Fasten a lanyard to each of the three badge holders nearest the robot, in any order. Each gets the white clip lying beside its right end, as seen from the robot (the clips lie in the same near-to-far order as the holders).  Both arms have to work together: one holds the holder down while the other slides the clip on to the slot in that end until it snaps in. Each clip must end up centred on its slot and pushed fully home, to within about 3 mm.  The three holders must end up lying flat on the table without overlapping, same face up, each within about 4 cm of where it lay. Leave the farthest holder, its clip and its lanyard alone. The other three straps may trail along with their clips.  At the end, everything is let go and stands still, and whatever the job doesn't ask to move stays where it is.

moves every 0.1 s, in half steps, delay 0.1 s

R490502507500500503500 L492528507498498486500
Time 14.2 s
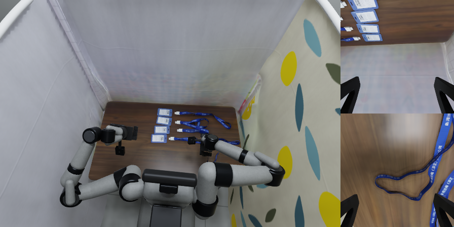C558 R558783363502600500513500599089e605696304 L449731368507582557401500512089e399729287

R480506513501500506500 L489556512497496470500
R467510520500498510494 L482588517491494453489
R460516523498498513494 L483602520487492445489
R455518526499498514492e489514532 L485604524482490444486
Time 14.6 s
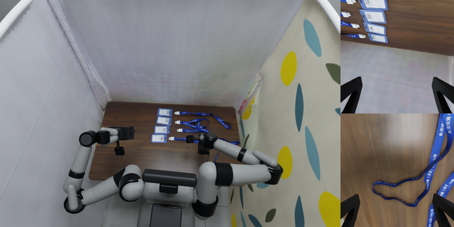C558 R554784366498600501512500599085e605698307 L446744372524581554403524507081e402737282

R453518525499498514500e487512533 L490598523479492444492
R458512529502498511494 L496592525474490448487
R456508535503498512500 L501588526470490450492e507530523
R457516527502498514494 L508580529465488453487e499516534
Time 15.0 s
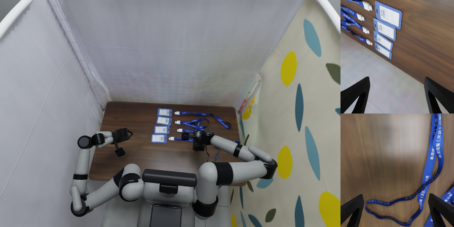C558 R545787371489599501510500600076e603702313 L444767376551575542420559491063e406746280

R456522522499498514500 L511576528461486458491
R456520522499498514494 L521566528458484463487
R455518526499498514500 L528560529457484465492
R456522525499498514494 L532552527456482469488
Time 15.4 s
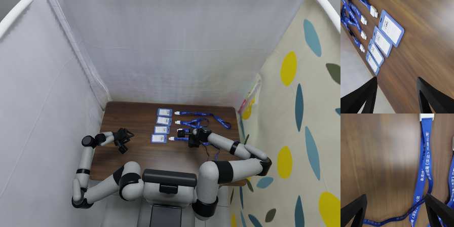C558 R537790377480598502508500600068e601708317 L446785381568568527442572462045e404747288

R455522523499498514500 L534546528454480475492
R456522522499498514494 L539538527453476479488
R455520523500500513500 L539532527453474482492
R456522525500500513494 L545528524454472485489
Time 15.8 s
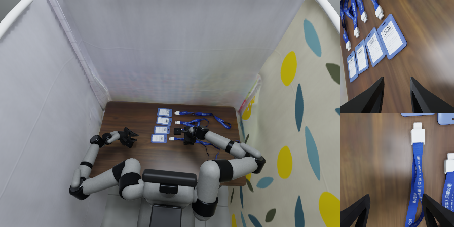C558 R529794382471596502506500600060e598715322 L454796385576562517465562430028e401742297

R455522523499498514500 L547526523452468487493
R458524526499498514494 L557518521454466488490
R458522526500498513500 L562516517456466489494
R457524523500498513494 L564512515457464490492
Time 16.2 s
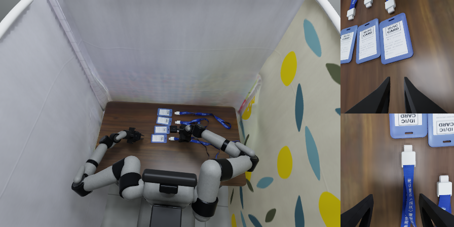C558 R520798387463593502504500600053e594722325 L463803390577562515490535407014e403744301

R459526524500498513500 L565510517459460491500
R467530520500498510495 L564506515465462493500
R472530517500498507500 L558504516471464495500
R483522510 L540502513482476497495
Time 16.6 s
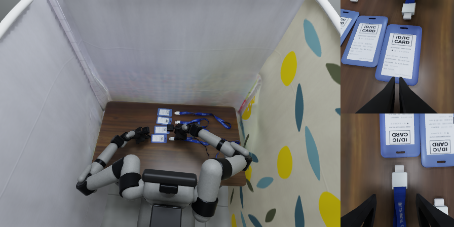C558 R513803391456590501502500600046e590728328 L474807392574565518518506402005e406748302

R494514505 L528502509492488497495
R500510503 L514504505498494499500
R502510501 L508504503
R502508501 L503504502
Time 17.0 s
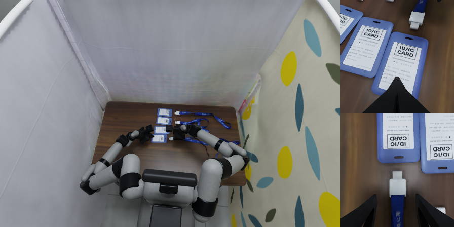C558 R512805392455589501502500600045e588730329 L478808393574565520527500404000e408751304

R500506503 L504502501
R500504503 L504500501
L506498502
L504498501
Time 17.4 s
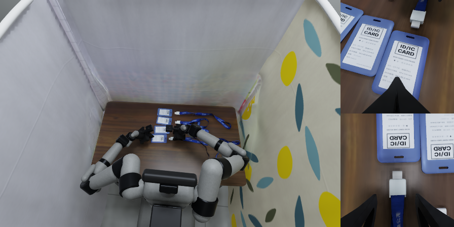C558 R512806392455589501502500600045e588731329 L478808393573565520527499404000e408751304

L504498501
L504498501
hold
hold
hold
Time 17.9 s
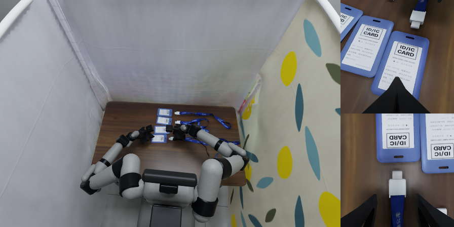C558 R512806392455589501502500600045e588731329 L479809393573565521527500404000e409751304

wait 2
R493512502 L502510504
R488522503 L504518505
R483524500 L504520505
R487512500 L503510502
R494510501 L502508501
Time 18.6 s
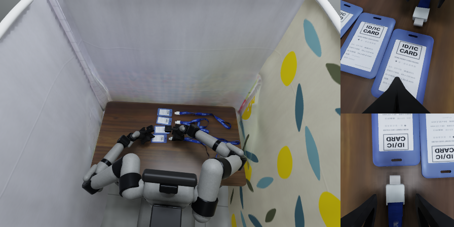C558 R510809393455589501502500600045e586733329 L479811394573565521528500404000e410753304

R497514500 L498510499
R496516499 L499514494
R496512499 L501510496
R496508499 L500512493
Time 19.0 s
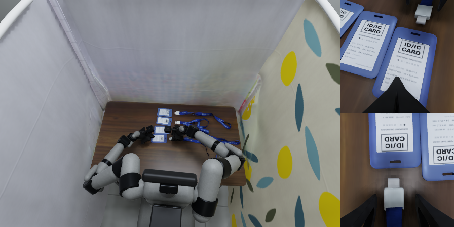C558 R509812393455589501503500600045e585735330 L479813395573565522528501404000e411753305

R498510499 L499512494
R500510500 L499512494
R500510500500500500484 L500510493
R498506499500500500484 L497512490
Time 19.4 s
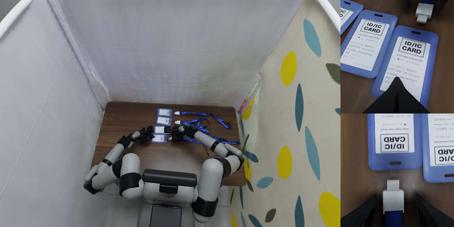C558 R509813393455589501502500600041e584736330 L479814395573564522528502404000e411754304

R500504497500500500480 L499512492
R500502497500500500488 L498510493
R500502500500500500492 L498510493
R500502500500500500492 L496510492
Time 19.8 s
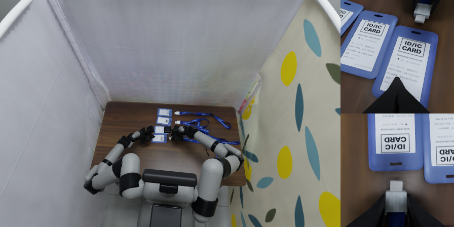C558 R509814393454589501502500600024e584736330 L479814395574564522527502404000e411754304

R501502498500500500492 L496510492
L498510493
L498508493
L498508493
L498508493
L499508494
L499508494
L498508493
L498508493
L498508493
L499506494
L499506494
R497492500 L499508494
R494482501 L499508494
R489488502502498507490 L498508493
R482496504502496514490 L498508493
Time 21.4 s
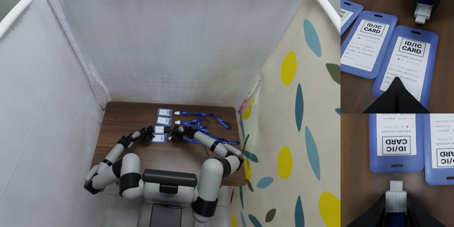C558 R508813393454589501502499600024e584736330 L479814395574564522527502404000e411754304

R478500503499498512490 L498508493
R474500501498500506490 L499508494
R479494502 L499508494
R480492500 L498508493
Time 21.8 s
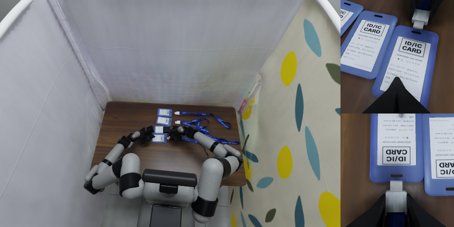C558 R505814393449586501500499600024e583738329 L479814395574564522527502404000e411754305

R479492502 L498508493
R476490502 L498508493
R478490503 L499506494
R482490504 L499508494
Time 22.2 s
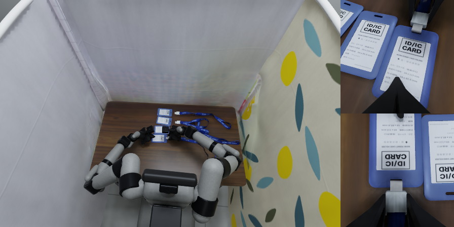C558 R504814393450586501501500600024e582738330 L479814395574564522527502404000e411754305

R483488502 L499508494
R488492503500500497490 L498508493
R490496503500500493490 L498508493
R492498501502498491490 L498506493
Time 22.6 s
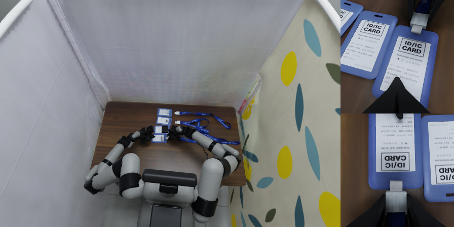C558 R503814394451587501502500600024e582738331 L479814395574564522527502404000e411754305

R492496501502498494490 L499506494
R492496501 L499506494
R492496501 L499506494
R492496501 L499506494
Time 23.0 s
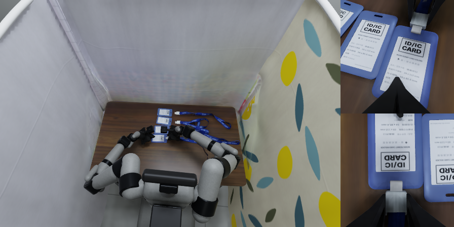C558 R503814394454589501502500600024e581737332 L479814395574564522527502404000e411754305

R492496501 L499506494
R493496500 L499506494
R493496500 L499508494
R493496500 L499506494
R494498501 L498508493
R494498501 L498508493
R493496500 L499506494
R493496500 L499506494
R494496501 L498508493
R494498501 L498508493
R494498501 L499506494
R493496500 L499506494
R497496500500498500518 L500496497
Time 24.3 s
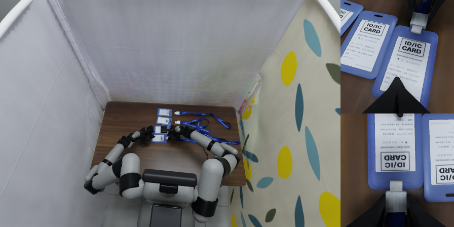C558 R503814394455589501502500600024e581737332 L479814395574564522527502404000e411754304

R500496500500498500518 L500486500
R502468501500498500512 L500460500
R508442503 L499434502
R537442528 L507444530504496498500
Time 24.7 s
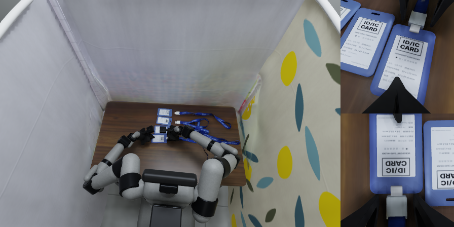C558 R501811393454589501500499600040e581737332 L479812394573565520528499404000e411753305

R573468550498498499500 L516470552504492498500
R596482562 L520480563502488497500
R594482558 L522472567507488498500
R580478553501498498505 L519472567507488498500
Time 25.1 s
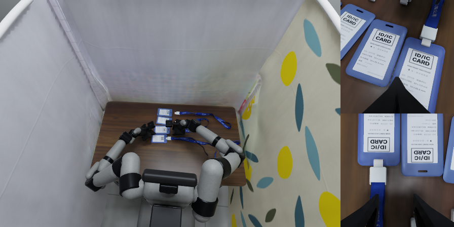C558 R513805401454589500498499600040e584731333 L481809401572566523533497406000e413754308

R577480551501496498505 L519476564506488499500
R555496534 L512488547506492499500
R531508519 L509492532508496499500
R510512503 L504498518507498498500
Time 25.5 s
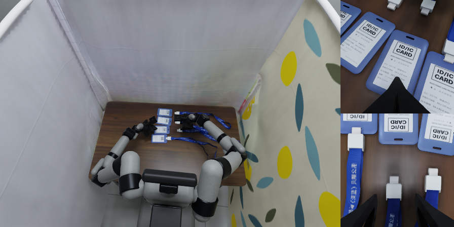C558 R525803410454589500498498600044e585728333 L483809409570566527538497408000e417757314

R503510500 L506494515507500498500
R503508500 L506490515507500498500
R506506502 L506488512
R506502502 L506482512506500499500
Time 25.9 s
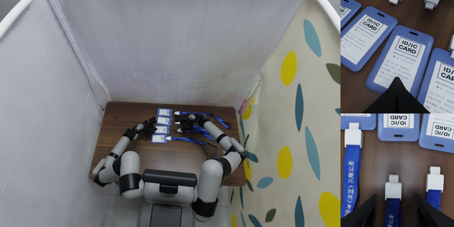C558 R525805410454589500497499600044e585729333 L483812409570566528539498408000e418758314

R506500502 L506482512
R507498500 L506480512
R507498500 L504480515506498499500
R506498502 L502480514506498499500
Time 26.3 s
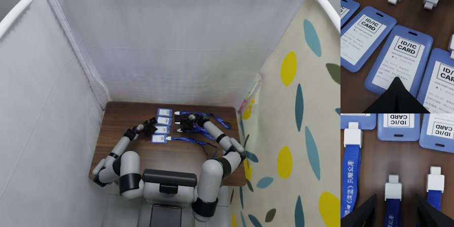C558 R525805410454589500497499600044e585729333 L483812409570566528539498408000e419758314

R506498502 L502484511
R506498499 L502490507
R504498501 L501494506
L500496503
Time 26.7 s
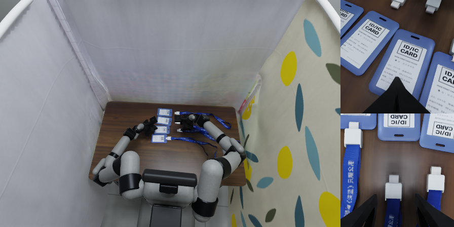C558 R525805410454589500497499600044e585729333 L484810410570565529539499408000e419758314

hold
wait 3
R498516496500504500500 L499506504
R496528495500506500500 L500512507
R496534492500508500500 L502512507
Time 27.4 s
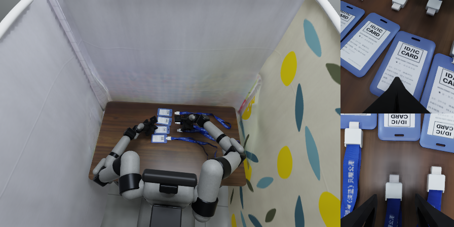C558 R525806410454589500497499600044e584730333 L484810411570565530539499408000e419758314

R499524494498506499500 L503508502
R496518499 L506510499
R496516502 L505514496
R493518500 L505516494
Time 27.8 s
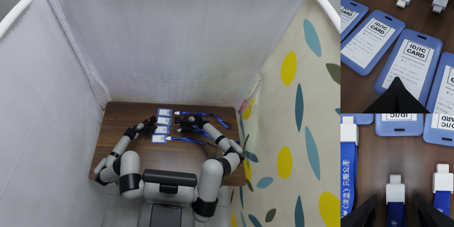C558 R525810409455589500500500600044e584732333 L483812412570565531540500408000e420759315

R494514501 L505512494
R496512502 L505514494
R496512502 L503514492
R497512500 L504514491
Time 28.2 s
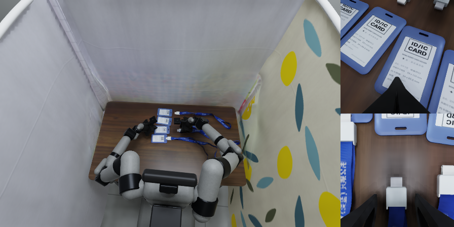C558 R525813409455589500500500600044e583733333 L483813413570565531540500408000e420759315

R497508500502502501485 L506512492
R498506503502502501485 L504512491
R499506502502502501479 L504512491
R499504502502500501487 L504512491
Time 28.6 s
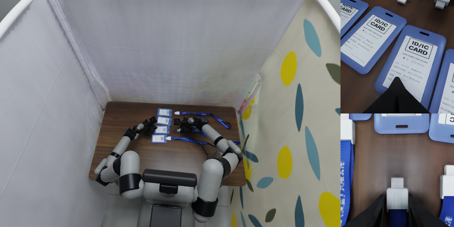C558 R525814409455589500500500600026e582734333 L483814413570564531540501408000e421759315

R499502502500500500492 L504512491
R500504500500502500493 L504510491
R500502503501502498493 L504512491
L503510490
